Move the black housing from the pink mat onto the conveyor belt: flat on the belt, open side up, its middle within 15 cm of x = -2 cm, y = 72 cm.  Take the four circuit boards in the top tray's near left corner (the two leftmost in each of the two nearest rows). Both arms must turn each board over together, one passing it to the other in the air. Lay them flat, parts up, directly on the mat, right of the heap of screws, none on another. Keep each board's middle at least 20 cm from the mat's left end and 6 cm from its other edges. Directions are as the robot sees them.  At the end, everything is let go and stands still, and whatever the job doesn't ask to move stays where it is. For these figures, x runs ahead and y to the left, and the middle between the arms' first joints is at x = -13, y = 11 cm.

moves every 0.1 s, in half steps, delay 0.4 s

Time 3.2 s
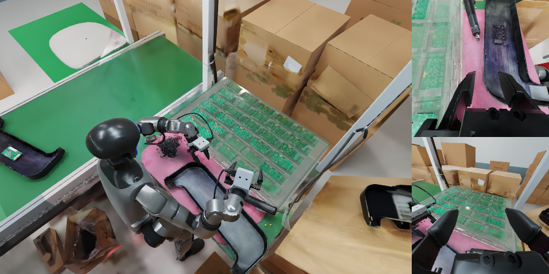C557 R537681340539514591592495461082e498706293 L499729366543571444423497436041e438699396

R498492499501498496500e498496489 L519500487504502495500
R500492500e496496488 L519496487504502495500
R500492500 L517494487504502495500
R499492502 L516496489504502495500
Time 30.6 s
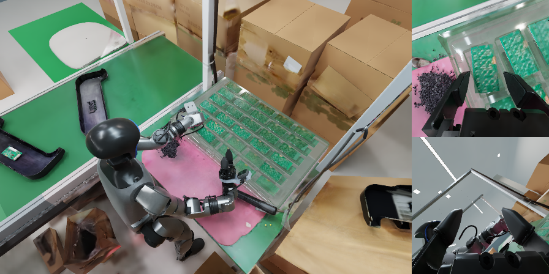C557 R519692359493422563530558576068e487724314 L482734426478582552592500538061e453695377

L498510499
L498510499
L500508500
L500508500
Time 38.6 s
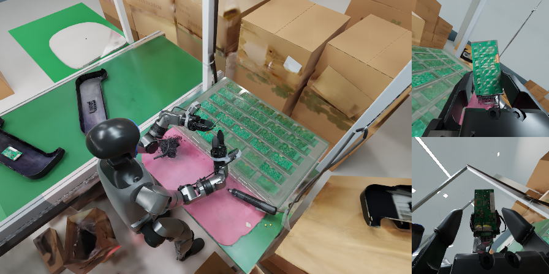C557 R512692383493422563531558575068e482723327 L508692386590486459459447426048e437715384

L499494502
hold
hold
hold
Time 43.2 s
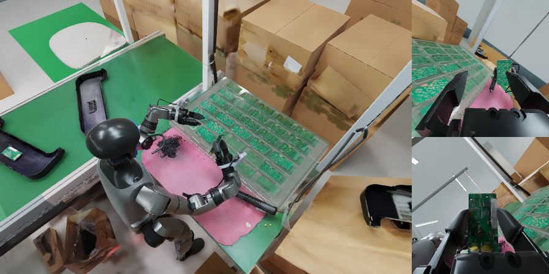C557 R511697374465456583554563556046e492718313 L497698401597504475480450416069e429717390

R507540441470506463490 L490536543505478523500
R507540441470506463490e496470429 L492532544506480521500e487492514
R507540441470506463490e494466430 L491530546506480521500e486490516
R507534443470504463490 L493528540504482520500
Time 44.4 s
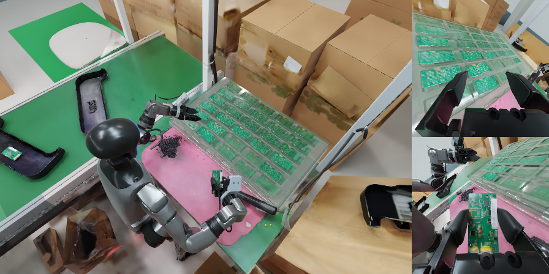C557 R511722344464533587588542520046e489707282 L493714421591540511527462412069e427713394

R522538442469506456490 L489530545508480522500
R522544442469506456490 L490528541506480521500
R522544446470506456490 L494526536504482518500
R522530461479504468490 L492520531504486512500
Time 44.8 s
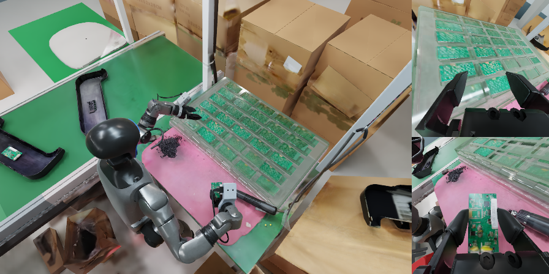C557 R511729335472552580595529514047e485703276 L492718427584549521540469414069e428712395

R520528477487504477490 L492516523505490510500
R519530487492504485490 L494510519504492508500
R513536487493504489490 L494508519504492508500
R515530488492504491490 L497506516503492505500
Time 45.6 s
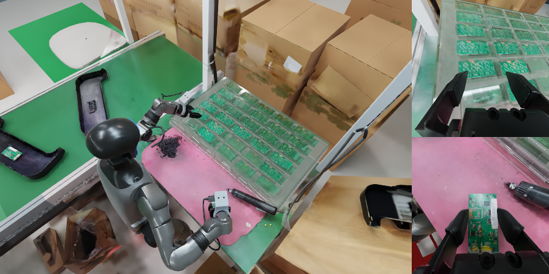C557 R511743326489573568599505510047e478704271 L490725436571561535556481419069e429709396

R515516486494504494490 L499502510501496503500
R515514486496504494490 L496500511501494503500
R513510486496506494490 L497500509
R513504486496504494490 L497498508
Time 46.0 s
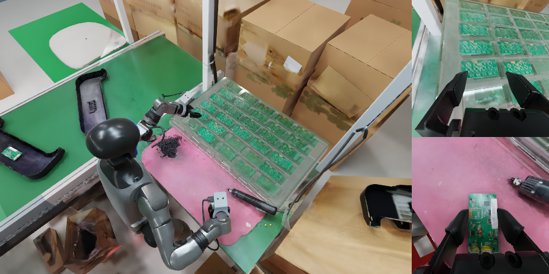C557 R511747326491574567599504509047e478705272 L490726437569562537558483421069e430709396

R513502486496504494490 L498498506
R513502486496506494490 L498496506
R513502486496506494490 L498496506
R513502486497506495490 L499496504
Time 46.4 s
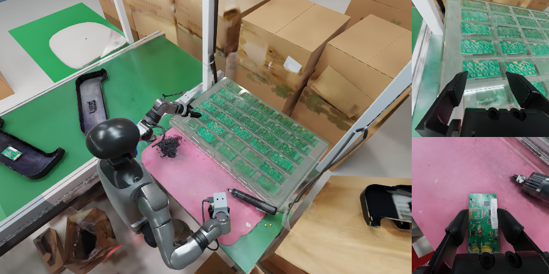C557 R511749326491574566599503510047e478706272 L489727437567563538560484421069e430708396

R513502486497506497490 L499498504
R510500489497504497490
R505500491
R501500496
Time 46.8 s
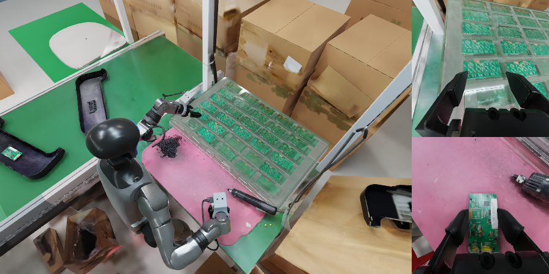C557 R512749326492575566599502510047e478706272 L489727438567563539560484422069e430708396

hold
hold
hold
R500500500500500500518 L521512518503504497500
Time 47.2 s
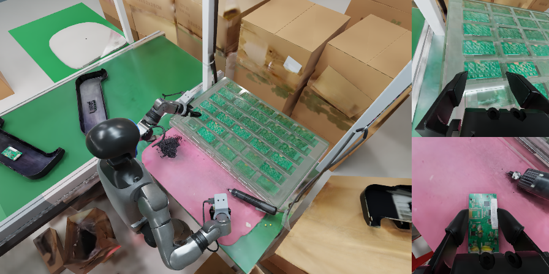C557 R513749325495575565600501508047e477706272 L489726438567563539560484422069e430708396

R500500500500500500518 L544524534507508492500
R502500501500500500513 L540526531506508494500
L530532525506506496500
L525532521505506497500
R500498500 L518538517503504497500
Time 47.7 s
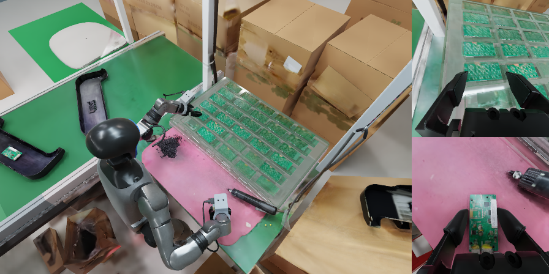C557 R513749325494576565600501508055e477705272 L491727440569561539559483421069e431707397

R500496500 L509546505
R500494500 L503532499
R502492501 L499522496
R499490502 L496520492498502506500
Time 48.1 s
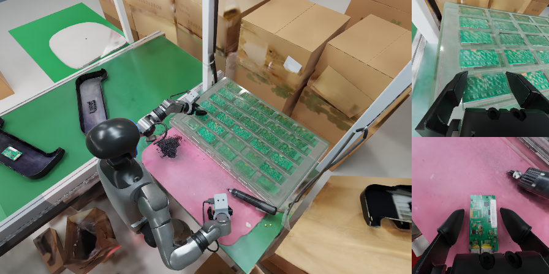C557 R513749325494576565600501508062e477705272 L497731445572557539556484419069e434702398

R497488503 L497520491497502508500
R496486505 L494520487494504511500
R496486507 L489520482489504515500
R496486507 L482520473482506521500
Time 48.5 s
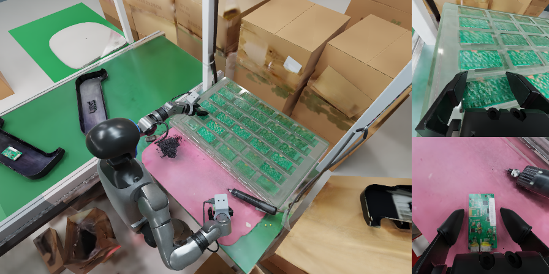C557 R514749324495577564600501507063e477705271 L498733447574554540556484418069e436699397

R496486507 L475522466478506528500
R496486507 L472524463477506530500
R496486507 L469526462477504530500
R496486507 L467520466481504525500
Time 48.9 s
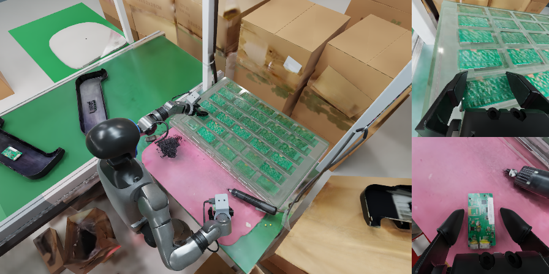C557 R514748324496577564600500506063e477704271 L498733446573557538555485418069e437698398

R496486507 L466520463481504525500
R496486507 L467522461482504523500
R494486506 L467526459485502520500
R496486505 L470524458486502516500
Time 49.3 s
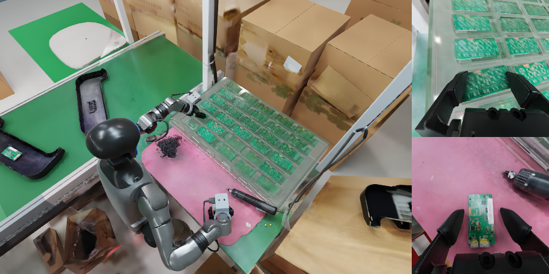C557 R514747324496577564600500506063e478704271 L495733442565569531555485418069e437696398

R496486505 L470522456487502514500
R496486507 L476522454485502512500
R494486506 L478520452488502511500
R494486506 L483518450489502507500
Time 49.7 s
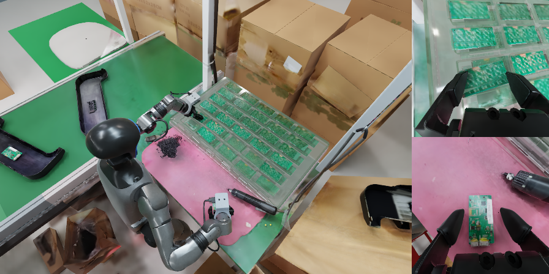C557 R514746324496577564600500506063e478703271 L491733437559576526555486417069e436697398

R496486505 L483518450489502507500
R496486505 L486518459490502505500
R496486507 L487520468489502507500
R496486507 L490510480490502505500
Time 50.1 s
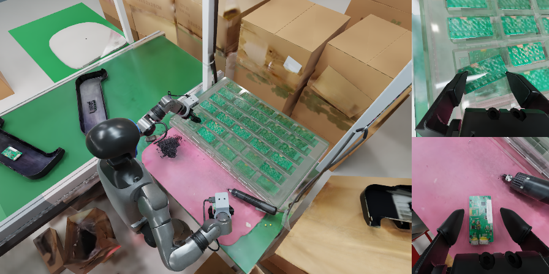C557 R514744324496577564600500506063e478703271 L489733432556579525555487418069e434702398

R496486507 L491500482492502506500
R496486505 L493486489495510503500
R494486504 L494474498500516500500
R494488504 L502474501501516498500
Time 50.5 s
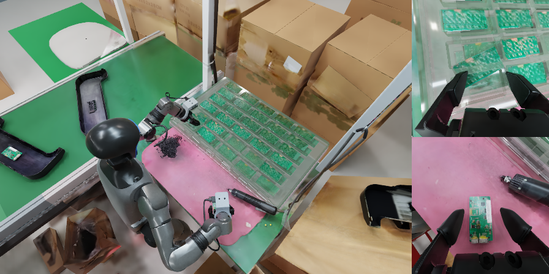C557 R514743324496577564600500506063e478702270 L487733428555580524556486418069e434705396

R494488506 L505484497504526495500
R496488507 L502490501506536494500
R496488507 L497492509511544493500e448466535
R496488505 L501500498508548494500e457466528
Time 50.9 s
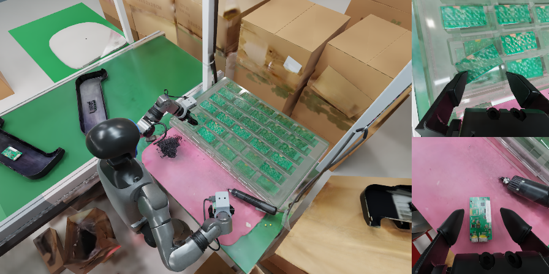C557 R514742324496577564600500506063e478702270 L485730428554582520552486416069e433703398

R494486504 L503500497507548492500
R494486504 L503500497507548492500
R496486507 L501496504510548491500
R496486507 L496494511511546491500
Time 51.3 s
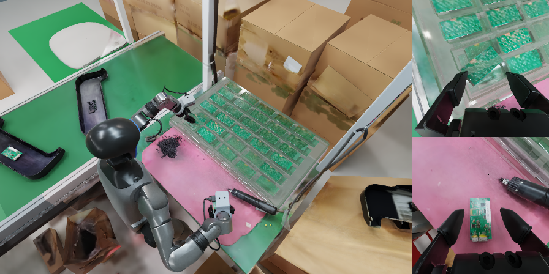C557 R514741324496577564600500506063e478702270 L484728430559580513535490407069e427698403

R496486507 L496494513511546491500
R496486507 L496494513513544492500
R496490505 L496496511510528495500
R494492504 L497496508506514496500
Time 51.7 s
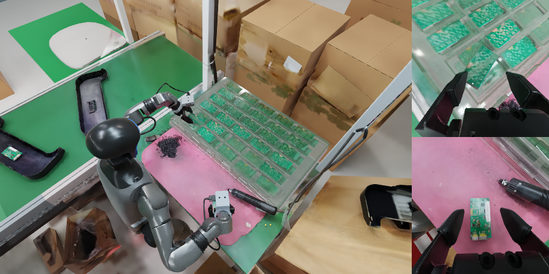C557 R514740324496577564600501506063e478701270 L484729430564577497503493400069e423694405

R494494504 L499494502
R494494504 L502494501
R496494505 L501494503
R496494505 L501494503
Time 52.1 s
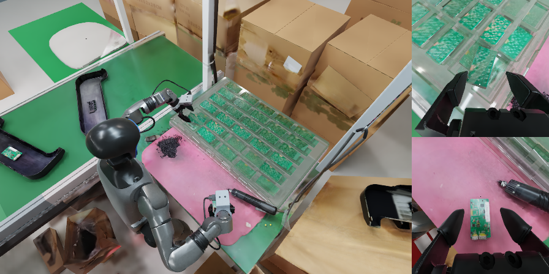C557 R514739324496577564600500506063e478701270 L483729431565575489484499401069e423692406

R497496503 L499496502
R499496502 L502496501
hold
hold
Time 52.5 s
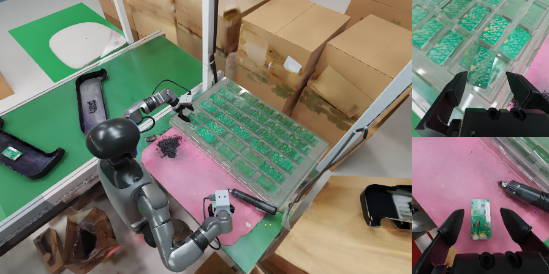C557 R514739324495576564600501507063e478701270 L483728431565575488483500402069e423692406

hold
L503514505500498500495
L505526510500496500495
L506530513499494502500
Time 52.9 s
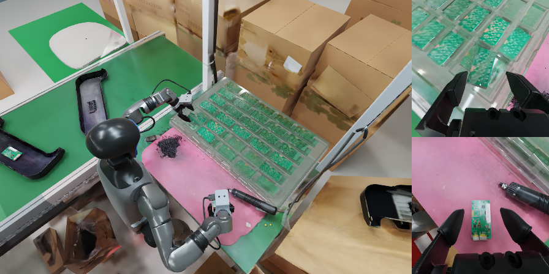C557 R513738324495576565600501508063e478701270 L483728432566574488483500402069e423692405

L504528512
L503520509
L502516507
L499516504
L500516500
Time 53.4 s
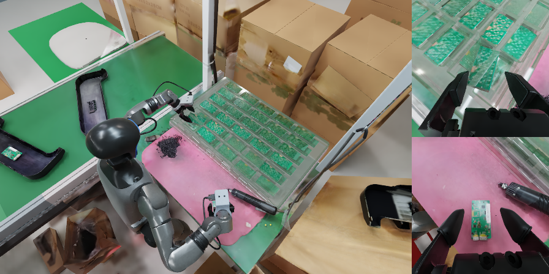C557 R513738324495576565600500508063e478701270 L484731432566574489485499401065e425693405

L501518498
L499520497
L496516499
L496512501
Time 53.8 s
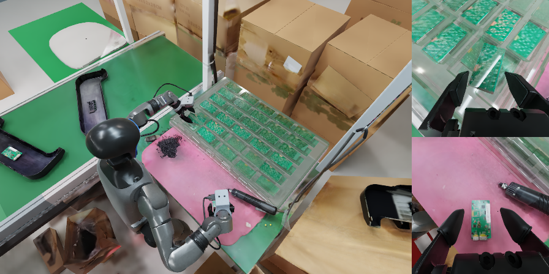C557 R513738324495576565600501508063e478701270 L485734434567574490486499401065e428694404

L496512499
L496512499
L496510499
L494510498
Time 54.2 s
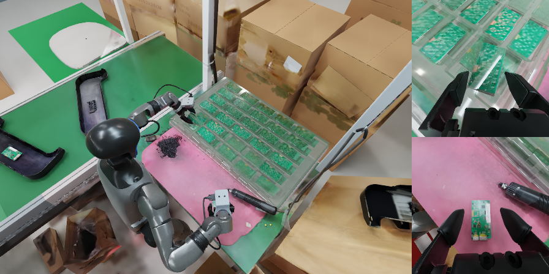C557 R513738324495576565600501508063e478701270 L485735434567573490485500401065e428694403

L494510498
L496510499
L496508499
L496508499
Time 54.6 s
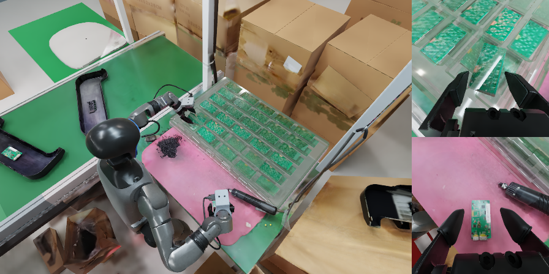C557 R513738324495576565600501508063e478701270 L485735434567573490485500401065e429694403

L497508497
L496508499
L496506499
L496508499
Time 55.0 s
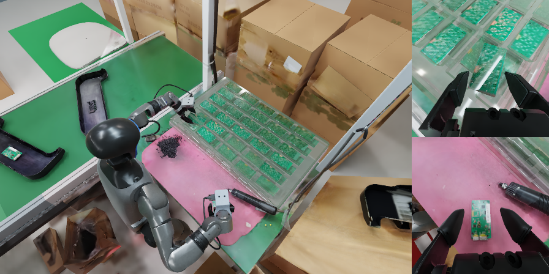C557 R513738324495576565600501508063e478701270 L485735434567573490485500401065e429694403

L496506499
L496506499
L497506497
L496508499
L496508499497498501475
L496506499497498501475
L496506494497500501486
L496506494497500501488
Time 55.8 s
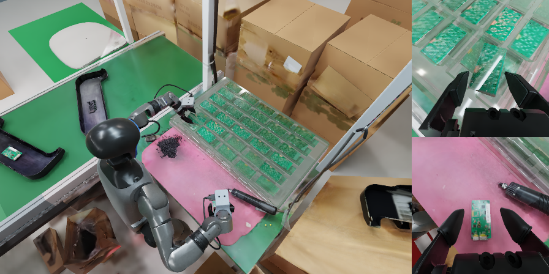C557 R513738324495576565600501508063e478701270 L485735434567574490485501401065e429694403

L497506495496500501489
L497506495496500501489
L497506495
L500506494
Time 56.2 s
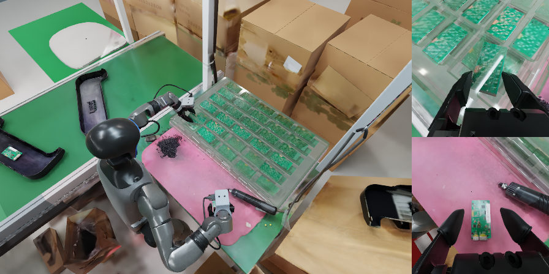C557 R513738324495576565600501508063e478701270 L485735435567574492485502401053e428694403

L497506495
L497506497
L497506495
L497506495
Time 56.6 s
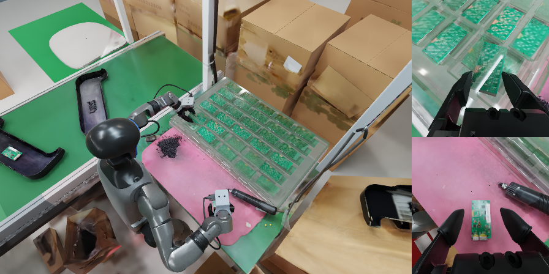C557 R513738324495576565600501508063e478701270 L485735434567574492485502401053e428694403

L497506495
L497506495
L497506495
L497506495
L497506497
L497506497
L497506497
L499506496
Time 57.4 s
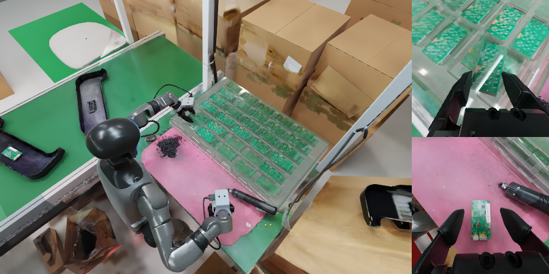C557 R513738324495576565600501508063e478701270 L485735434567574492485502401053e428695403

L499506496
L496506488496496501514
L492508480497494501500
L489510477497490503496
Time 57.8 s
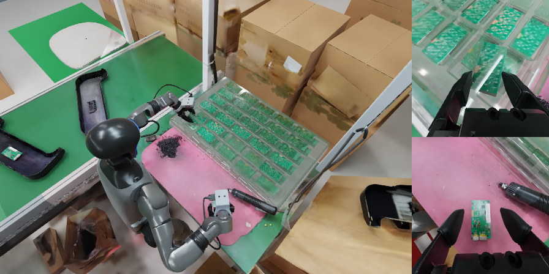C557 R513738324495576565600501508063e478701270 L485735434567574491485502401053e428695403

L490508480496486505490
L490508480492488504494
L497502478496490501500
L494502475493488502500
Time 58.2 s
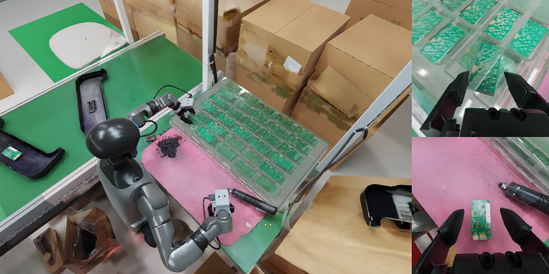C557 R513738324495576565600501508063e478701270 L485735433568573494487504401060e424696404

L493502472491488503500
L494504475489494502500
L494506479489498502500
L496508482489502502500
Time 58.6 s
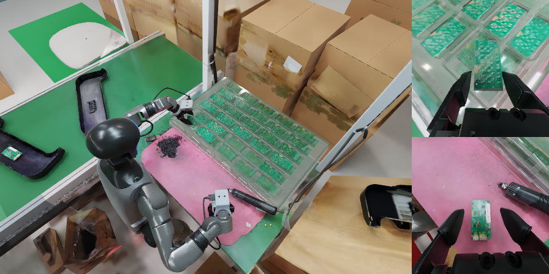C557 R513738324495576565600501508063e478701270 L484736432567574501496505400055e420698405

L496508482489502502500
L495508484489502502500
L495508484489502502500
L495508484489502502500
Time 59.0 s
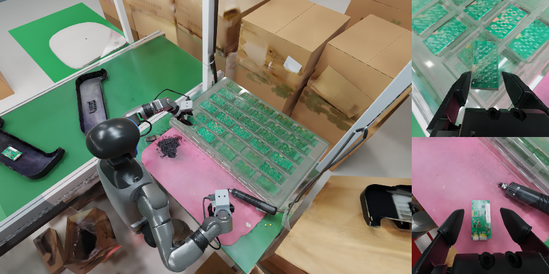C557 R513738324495576565600501508063e478701270 L483735431567574504499505400055e419699405

L495508484489502502500
L495508484489502502500
L495510484489502502500
L495508484489502502500
L495508484489502502500
L495510484489502502500
L495508484489502502494
L495508484489502502494
L495510484489502502500
L495510484489502502500
L497510484491500501500
L497510484491500501500
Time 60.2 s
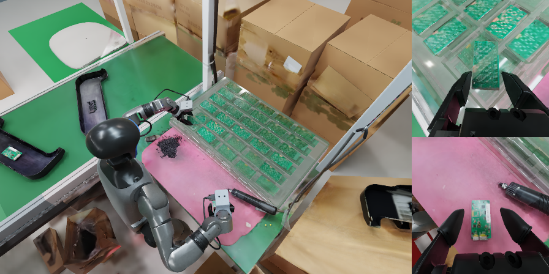C557 R513738324495576565600501508063e478701270 L483735431567574504499505400053e418699405

L496510486491502501500
L496510486491502501500
L496510486491502501500
L496510488491500501500
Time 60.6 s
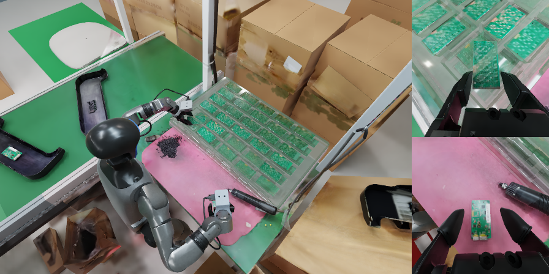C557 R513738324495576565600501508063e478701270 L483735430567575503499504400050e418699405

L496510488491500501500
L496510486491500501500
L496510488493502502500
L496510488492502504500
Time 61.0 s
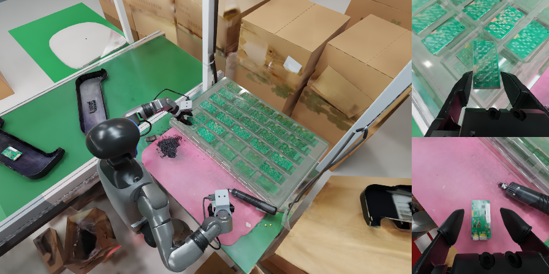C557 R513738324495576565600501508063e478701270 L483735430567574502499504400050e418699405

L496510488492502504500
L498510489493500502500
L498510489493500502500
L498510489493500502500
L498510489493500502500
L498510489493500502500
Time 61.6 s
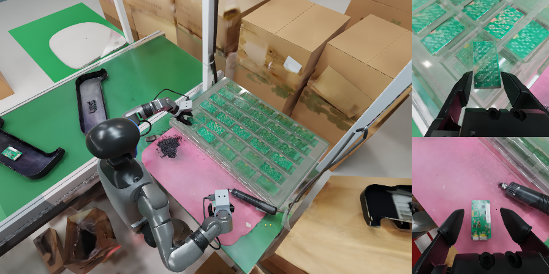C557 R513738324495576565600501508063e478701270 L483735430567574502499503400050e418699405

L498510489493500502490
L498510489493500502490
L496510488491502501493
L496510488491502501494
L498510489491502501494
L498510489493500502504
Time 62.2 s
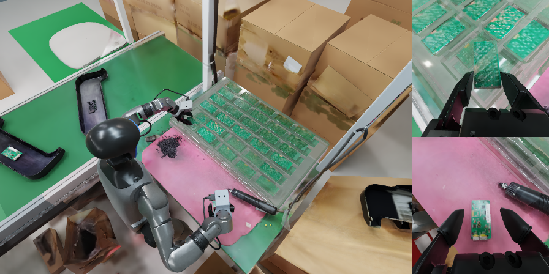C557 R513738324495576565600501508063e478701270 L483735430567574502499504400047e418699405

L498510489493500502500
L498510489493500502500
L498510489493500502500
L498510489493500502500
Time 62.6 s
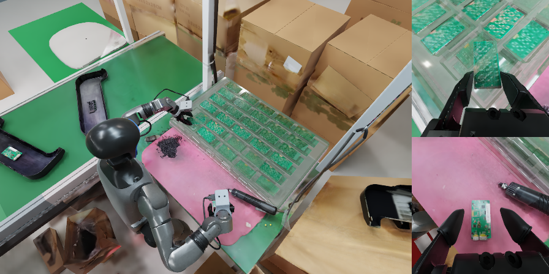C557 R513738324495576565600501508063e478701270 L483735430567574502499503400047e418699405

L498510489493500502500
L498510489493500502500
L498510489493500502500
L498510489493500502500
L498510489493502502500
L498510489493500502500
L498510489493500502500
L498510489493500502500
R498488518513500513505 L498498489491502501500
R497476535523500525505 L498486487491502501500
R495468547531500534500 L499470483490502499500
R493468546531500538500 L503454478487502496500
R493468546531500538500 L509430467483504488500
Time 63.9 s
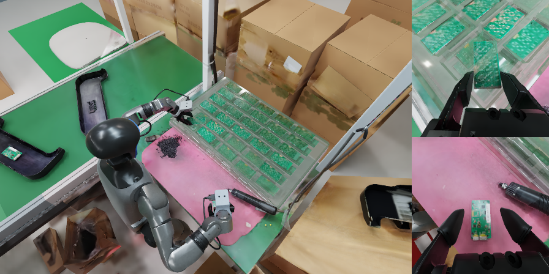C557 R514737325494575566600501508065e479701271 L483735430567574502499504400047e418698405

R493468546531498538500 L518412466484504480500
R491468546531498538500 L530398474489502469500
R491468546531498538500 L534402469486502466500
R490466547531498538500 L535412465484502465500
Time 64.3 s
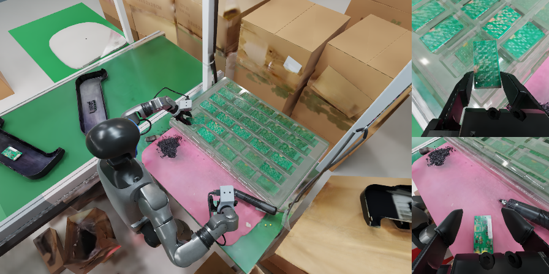C557 R514732333482560578598516510067e483703274 L482733427564577498499498400047e418697405

R492464548531498538500 L533418465484502465500
R492466548533498541500e518512529 L532428462484502465500
R493466546533498539500e516512529 L529432463484502465500
R494464549533498539500 L531432464484502465500
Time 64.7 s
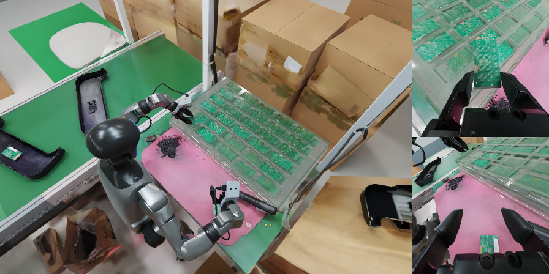C557 R513725342470537588592535516067e488707280 L485721420573567488497486401047e417696406

R494460549534498537500 L529432465484500465500
R494462549532496536500 L529434465484500465500
R494464549532496536500 L527436465484500465500
R496462549532496536500 L526436467487500464500
